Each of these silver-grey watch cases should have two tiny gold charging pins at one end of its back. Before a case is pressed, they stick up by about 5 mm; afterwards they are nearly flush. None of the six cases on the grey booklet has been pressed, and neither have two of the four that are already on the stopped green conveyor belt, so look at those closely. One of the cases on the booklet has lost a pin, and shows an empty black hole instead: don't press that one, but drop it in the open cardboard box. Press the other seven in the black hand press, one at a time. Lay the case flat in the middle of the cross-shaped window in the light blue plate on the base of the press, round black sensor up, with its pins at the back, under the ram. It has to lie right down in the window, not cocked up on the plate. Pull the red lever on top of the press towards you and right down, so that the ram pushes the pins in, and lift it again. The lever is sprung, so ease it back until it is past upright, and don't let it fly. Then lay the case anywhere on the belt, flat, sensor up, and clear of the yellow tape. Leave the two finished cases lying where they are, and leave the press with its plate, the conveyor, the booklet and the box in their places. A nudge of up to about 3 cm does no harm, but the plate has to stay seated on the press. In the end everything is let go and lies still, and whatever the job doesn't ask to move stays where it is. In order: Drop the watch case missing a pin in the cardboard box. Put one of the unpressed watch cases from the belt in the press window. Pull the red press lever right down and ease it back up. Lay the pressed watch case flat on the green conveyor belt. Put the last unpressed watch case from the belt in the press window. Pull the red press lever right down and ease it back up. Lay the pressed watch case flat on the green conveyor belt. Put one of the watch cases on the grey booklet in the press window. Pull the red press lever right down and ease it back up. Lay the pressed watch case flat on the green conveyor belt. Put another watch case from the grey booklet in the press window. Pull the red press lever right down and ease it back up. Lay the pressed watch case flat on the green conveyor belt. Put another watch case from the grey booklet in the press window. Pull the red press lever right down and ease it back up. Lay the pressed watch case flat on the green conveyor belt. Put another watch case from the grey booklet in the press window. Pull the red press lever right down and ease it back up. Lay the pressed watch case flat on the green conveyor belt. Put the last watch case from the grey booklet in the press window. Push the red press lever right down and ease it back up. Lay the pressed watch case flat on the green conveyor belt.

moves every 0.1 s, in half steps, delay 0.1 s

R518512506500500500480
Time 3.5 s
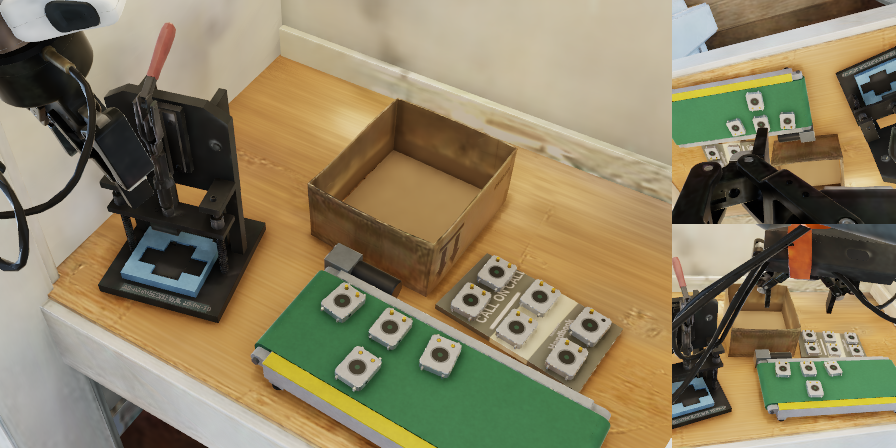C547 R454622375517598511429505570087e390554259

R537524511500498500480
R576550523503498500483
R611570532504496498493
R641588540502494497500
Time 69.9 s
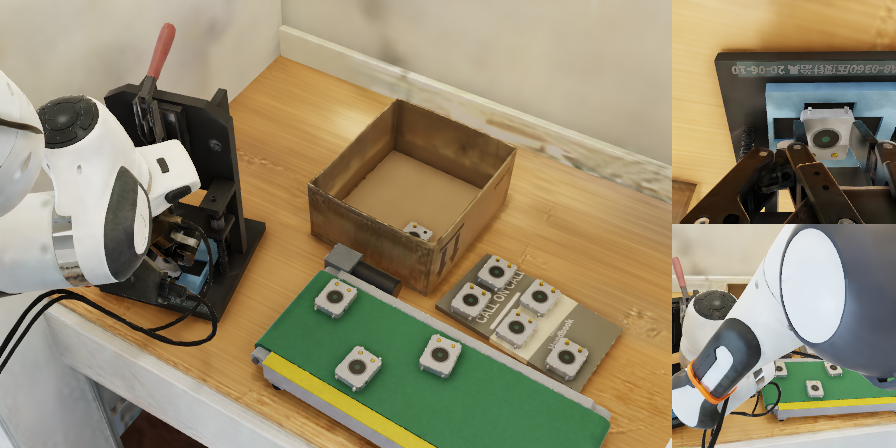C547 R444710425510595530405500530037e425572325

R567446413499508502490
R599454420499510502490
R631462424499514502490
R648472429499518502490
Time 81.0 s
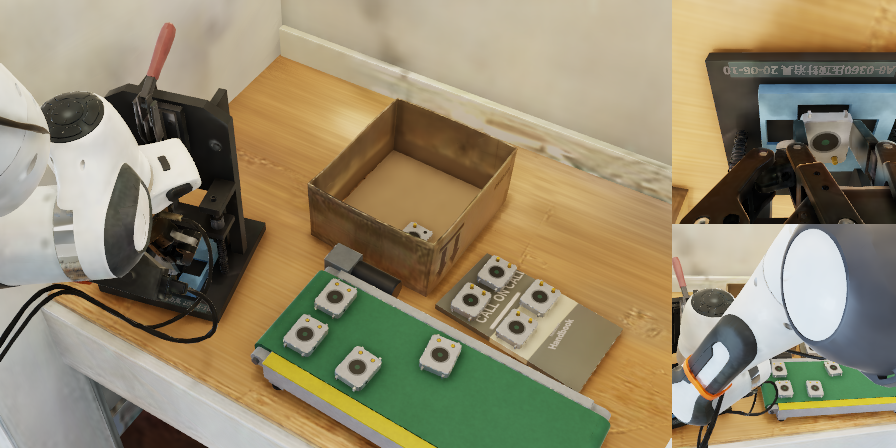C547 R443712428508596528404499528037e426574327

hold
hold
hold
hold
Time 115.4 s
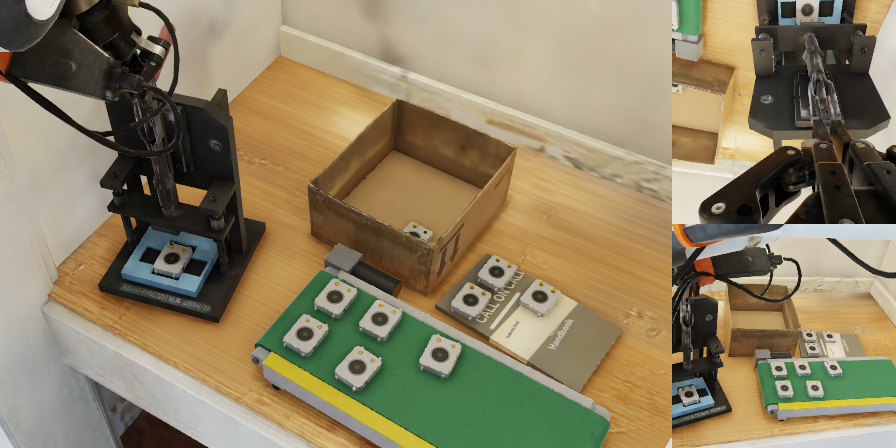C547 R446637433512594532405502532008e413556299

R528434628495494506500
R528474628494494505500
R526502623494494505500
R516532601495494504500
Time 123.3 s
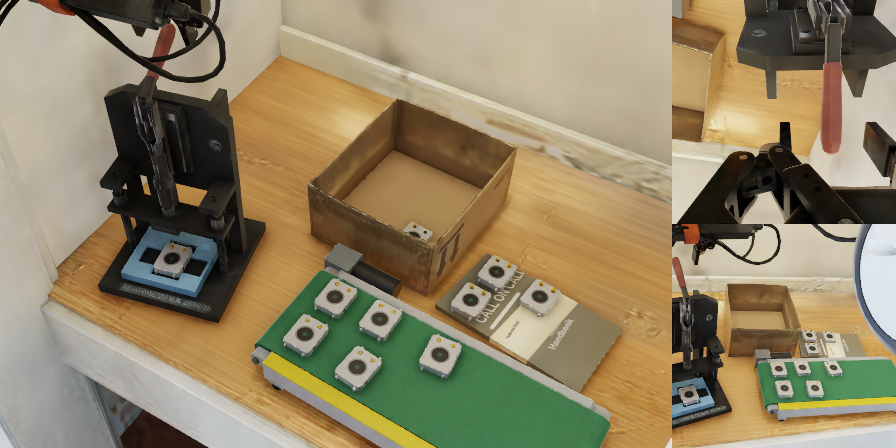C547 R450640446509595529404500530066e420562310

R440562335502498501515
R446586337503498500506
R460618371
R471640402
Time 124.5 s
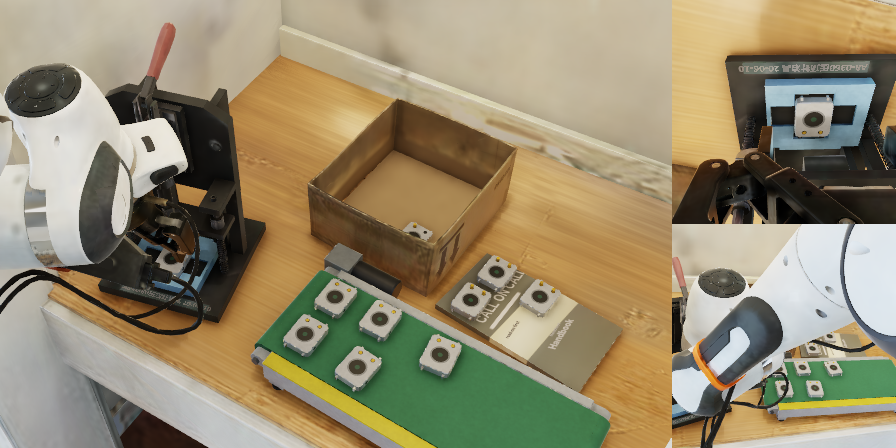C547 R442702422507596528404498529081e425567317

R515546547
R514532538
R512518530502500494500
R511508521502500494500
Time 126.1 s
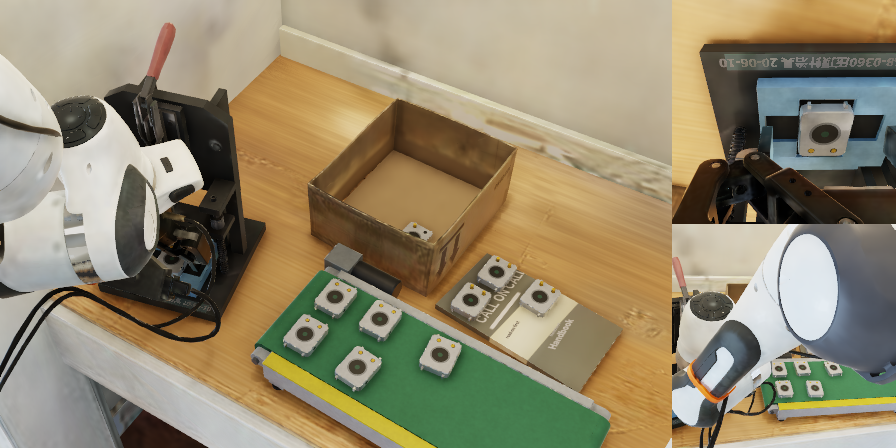C547 R444714430508595530404499528081e427576329

R497500490
R497502490
R497502490
R498500493
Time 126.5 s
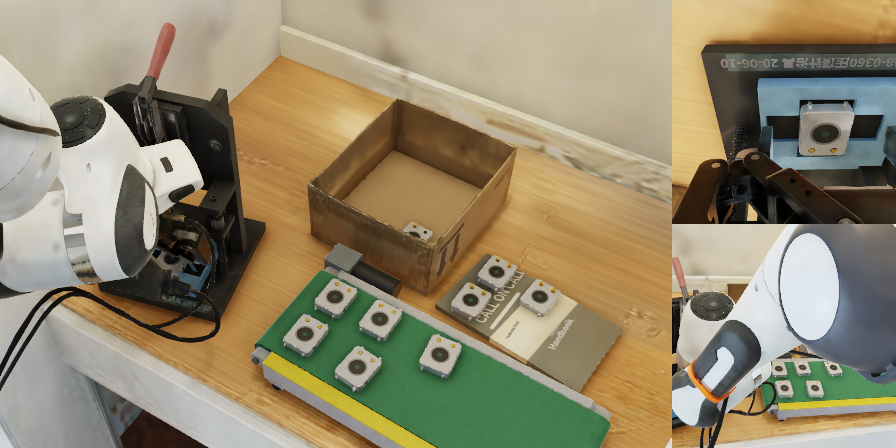C547 R444714429508595530404499529081e427576329

R500500497
R501498498
hold
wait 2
R500512503498500499480
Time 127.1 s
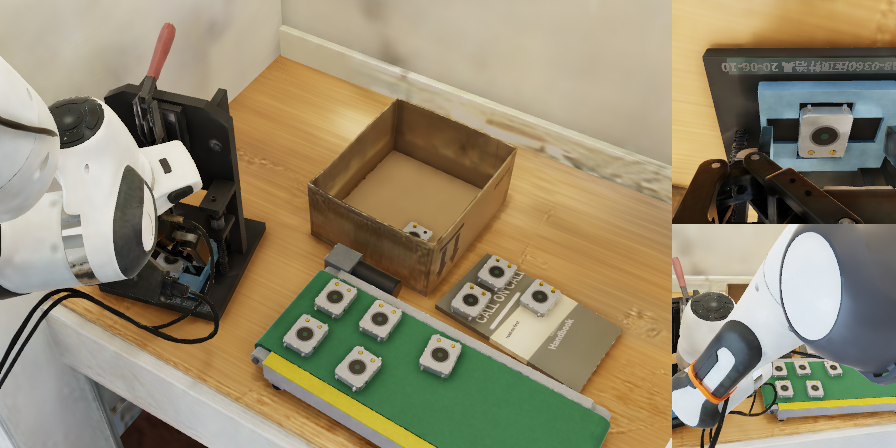C547 R444713429508595530404499529081e427576328

R502522507498500499480
R502524507498500499460
R501522508500500500460
R500518510500500500461
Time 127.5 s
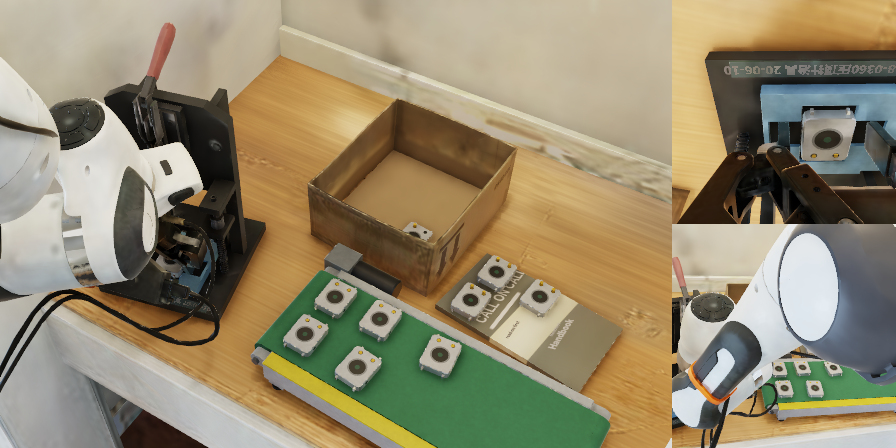C547 R444714428509595529404500529054e427576329

R500512510500500500471
R500508510500500500480
R502506507500500500482
R503494502500500500482
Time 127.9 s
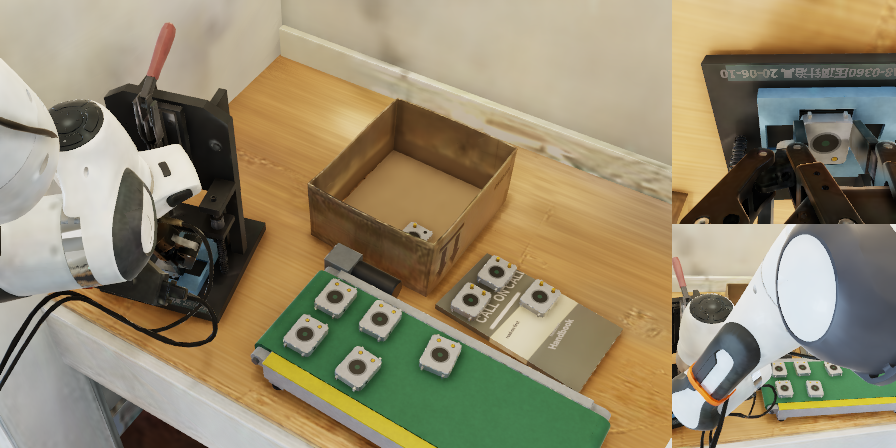C547 R443714428509595529404500529037e426576328

R501484498500500500482
R502470481
R501458463
R509444436
R516436414500502500490
R549436404500506500490
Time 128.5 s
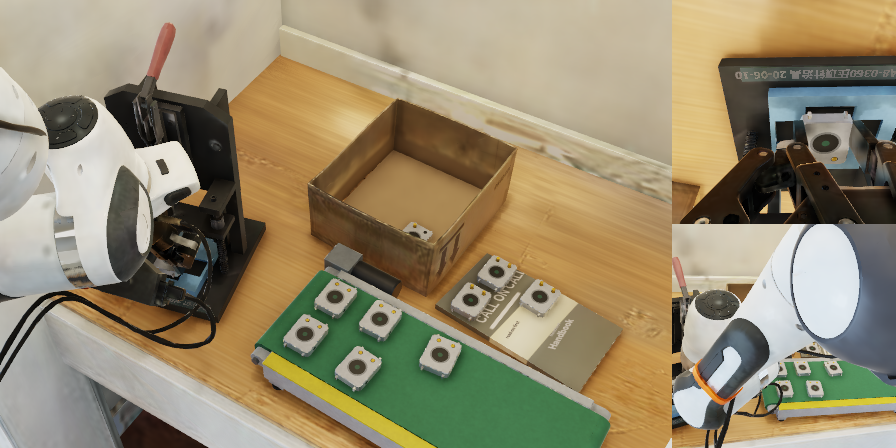C547 R445709424509595530405500530037e426572324

R578438401500508500490
R610444406499512502490
R629450410499514502490
R638464412499514502490
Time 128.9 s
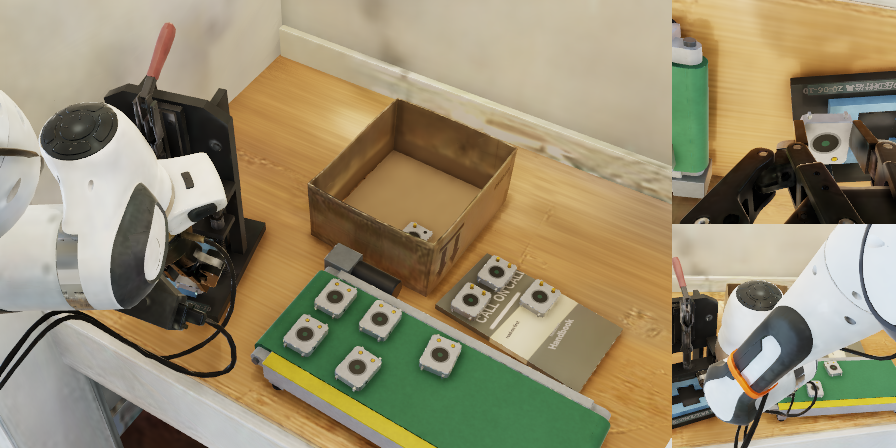C547 R458701410512595529407500537037e427564312

R640474416499514502490
R638488419500512503490
R635496422500510503490
R637504424500508503490
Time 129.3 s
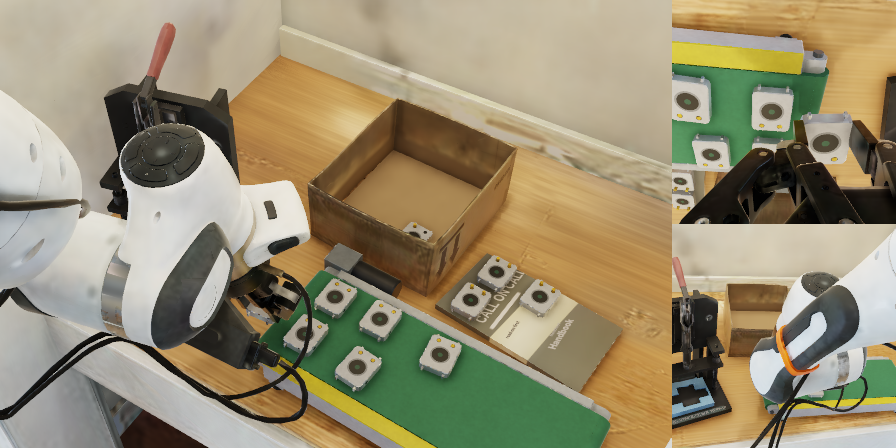C547 R481697396515595527411501546037e431562304

R639506428502506501490
R636508435502506501490
R634512444503506502490
R618518462502504504490
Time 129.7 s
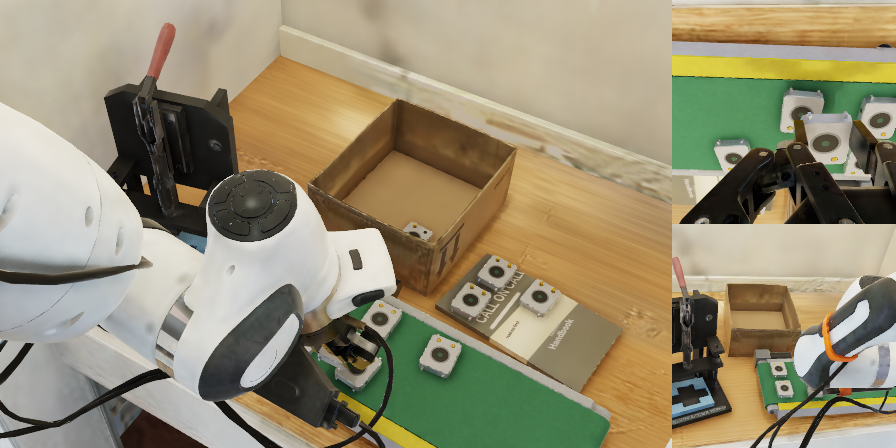C547 R502697381517595525414502552037e437562298

R605522475504502505490
R576538496
R554550509
R530556520
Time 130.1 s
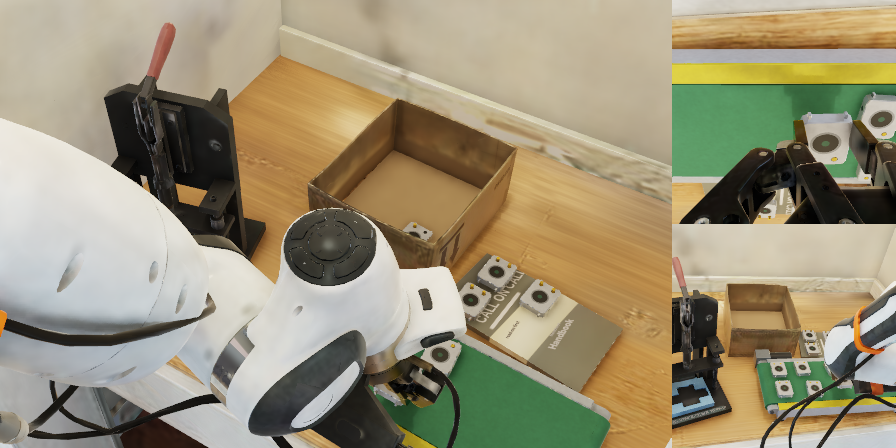C547 R516699372518595524416502555037e443564296

R519554527
R517546531
R517538531505498496490
R519526527505498496490
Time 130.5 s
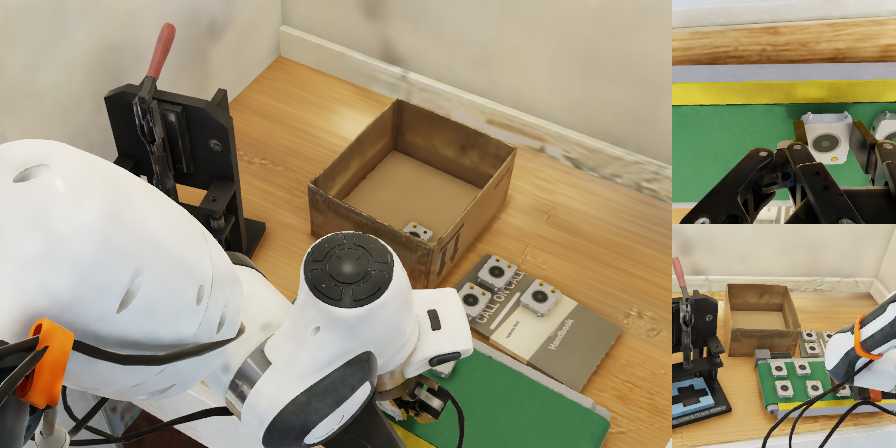C547 R516706372515596524416499555037e448568298

R521518526505498496490
R522510524505498496490
R523508523505498496490
R523508523505498496490
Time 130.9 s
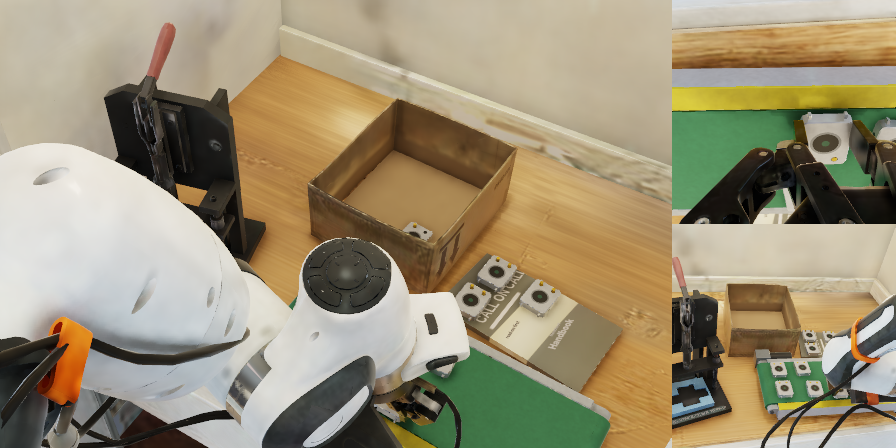C547 R515708373515596524416499554037e449569299

R521508521505498496490
R518508519
R513508513
R507506508
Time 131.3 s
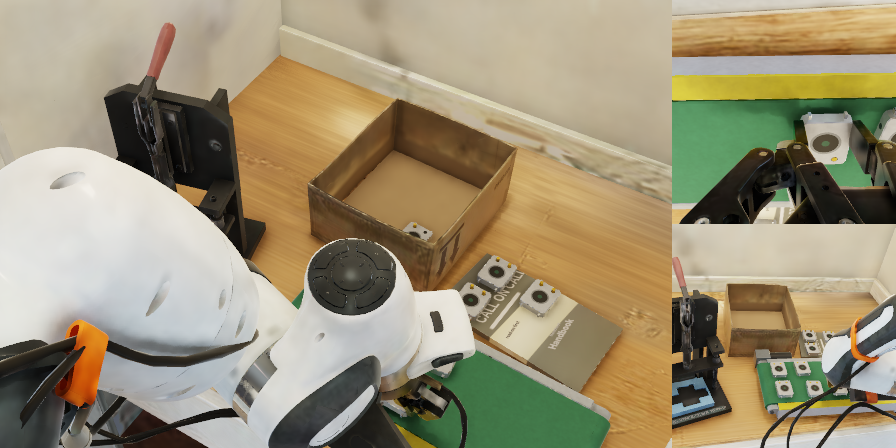C547 R518709375516595526416499554037e450570299

R503502502
hold
R498496499
R498496499
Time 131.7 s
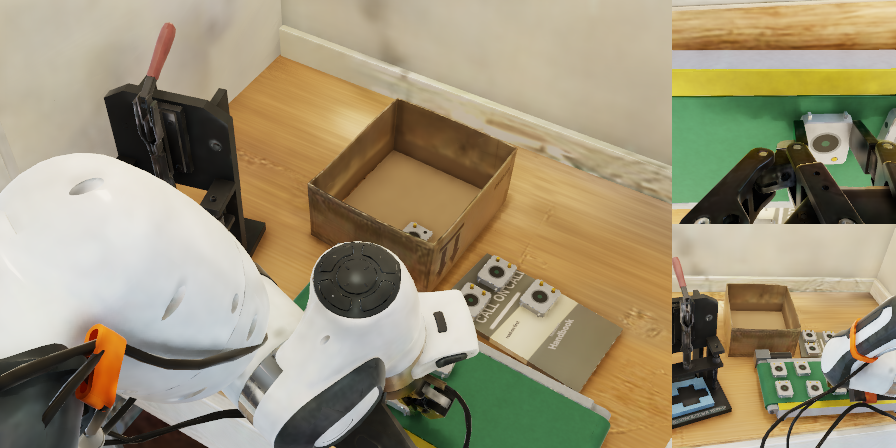C547 R518710376516595526416499554037e451571300

R498496499
R498496499
R498496499
R498496499
R498496499
R498496496
R498496496
R498496496498500499519
R498496496498500499519
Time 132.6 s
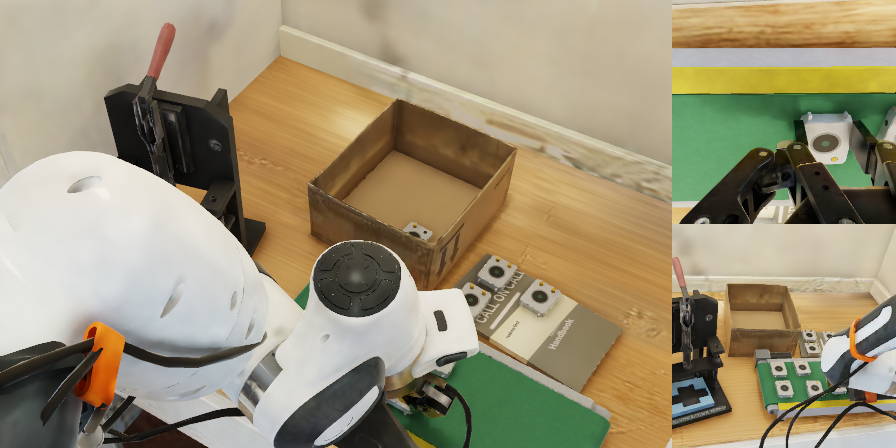C547 R519709376516595526416499554037e451571300

R495498496500500500519
R495498496499500502511
R495480496
R495460496
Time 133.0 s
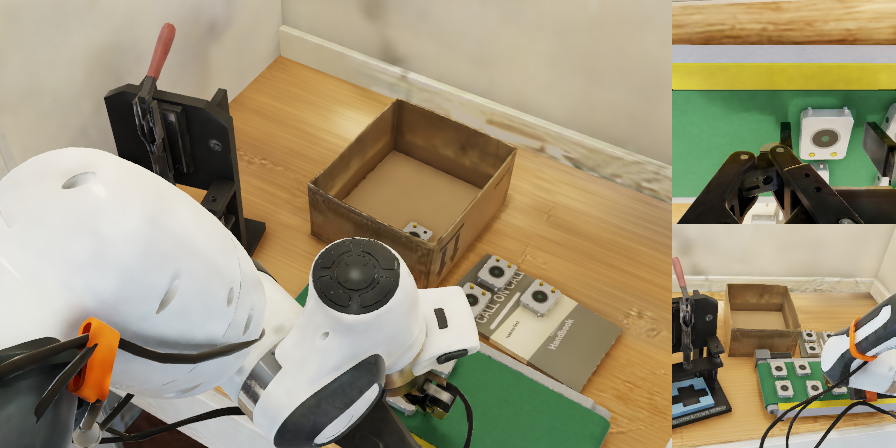C547 R519709376517595526416500554056e451571300

R507450508
R515448517498502503500
R546466545498504503512
R575486570499506504511
